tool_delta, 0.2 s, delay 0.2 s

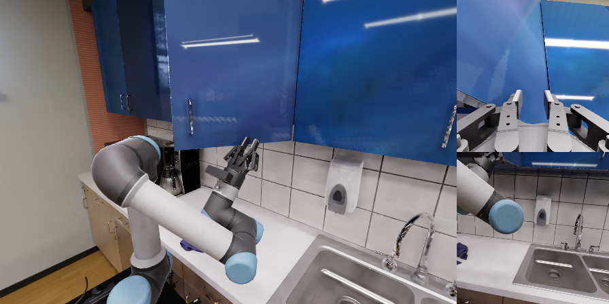R 73 171 709, 46 -77 45, 70 1 -71, 30. Camera 751, 0 27 96, 100 0 0

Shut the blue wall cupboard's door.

R493468507501500500499
